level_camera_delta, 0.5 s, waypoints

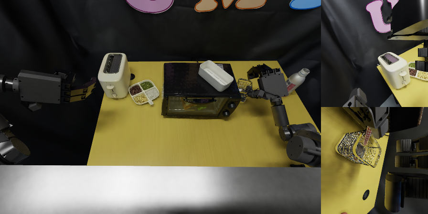R 460 595 526, -22 76 61, -33 53 -78, 30, tips -60 -71 134, -65 -107 130, -41 -123 129, -6 -90 64. L -376 448 404, -32 44 84, 94 6 32, 128, tips -62 48 147, -95 192 126, -74 219 119, -11 105 32. Base. Camera 758, 0 85 53, 100 0 0

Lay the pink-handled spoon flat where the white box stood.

R496502484503494489510t500503502i498496503m498496503r500500500 L500502500500499501499t500499500i500500500m500500500r500500500 B500500500
